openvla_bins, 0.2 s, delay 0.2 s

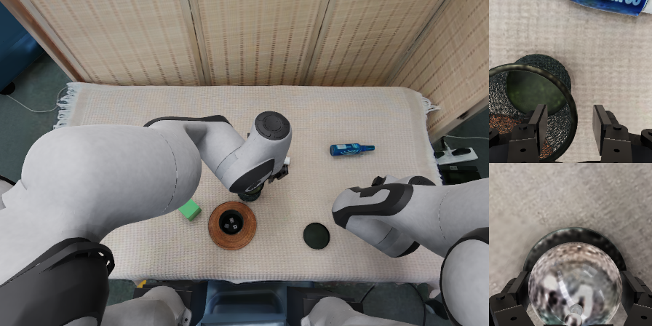R 372 176 843, 0 36 93, 85 49 -19, 65. L 56 49 802, 1 37 93, 100 -3 0, 36. Camera 876, -1 -37 -93

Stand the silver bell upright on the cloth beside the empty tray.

128 128 128 128 128 128 75 128 129 129 128 128 128 108
